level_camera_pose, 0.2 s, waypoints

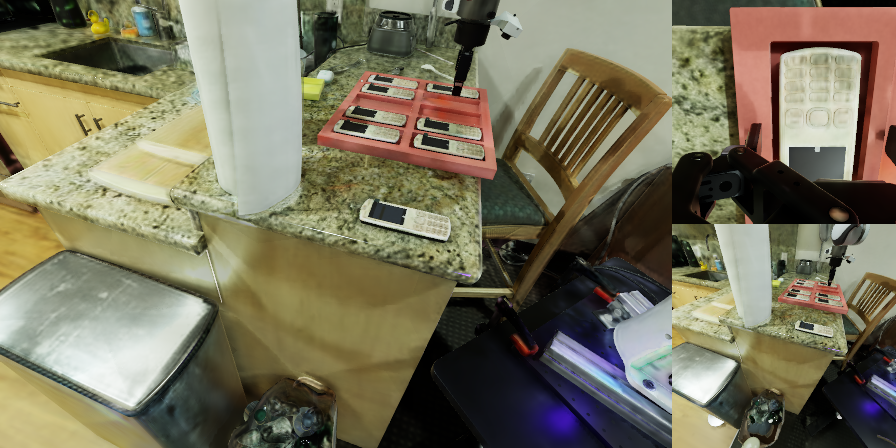R 341 308 904, 2 100 1, -31 2 -95, 88. Camera 335, 4 66 75, 100 -6 0
R585577476502600501469502405088

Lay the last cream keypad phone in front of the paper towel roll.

R583577477500600500471500404087
